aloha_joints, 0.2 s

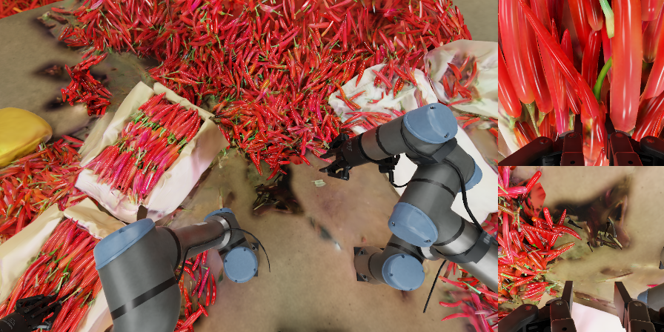R joints -36 -72 -103 -76 100 151, 322 27 387, 4 36 -93, -99 10 0, 40. L joints 31 -111 -76 -103 77 -34, -113 849 244, 37 -16 -92, 40 92 0, 19. Camera 98 248 1024, 31 2 -95, 4 -100 -1
[0.542, -1.931, -1.325, -1.801, 1.335, -0.592, 0.21, -0.622, -1.250, -1.806, -1.331, 1.749, 2.640, 0.45]

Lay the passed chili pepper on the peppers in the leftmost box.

[0.542, -1.932, -1.332, -1.794, 1.336, -0.592, 0.21, -0.622, -1.250, -1.806, -1.331, 1.749, 2.640, 0.45]
